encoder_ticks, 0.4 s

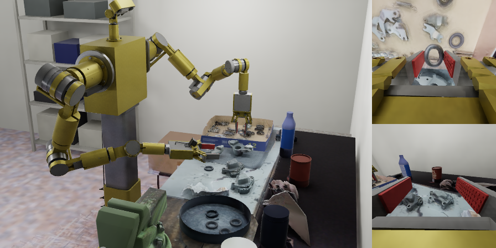R joints -116 98 -135 114 -53 -17 -148, 502 -88 157, 87 48 -11, 47 -88 -6, 81. L joints -131 -76 130 -92 -37 115 -141, 501 375 84, -1 2 -100, 99 14 0, 38. Camera 947 -1674 879, -32 88 -34, 94 34 0
727,3159,507,3342,1449,1849,365,81,552,1180,3530,1005,1623,3361,439,38

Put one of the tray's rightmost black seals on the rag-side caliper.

727,3159,507,3342,1449,1849,365,83,531,1172,3570,1013,1607,3342,584,39
